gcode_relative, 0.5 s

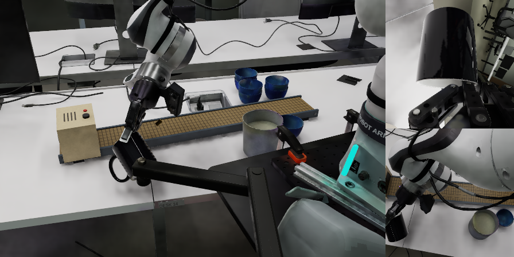R 396 409 141, -64 59 -49, -55 9 83, 10. Camera -384 528 667, 79 -30 -54, -36 -93 0

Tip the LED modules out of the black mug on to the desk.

G91 G1 X3.4 Y0.6 Z-6.0 A-14.0 B13.7 C-8.8 S0.0
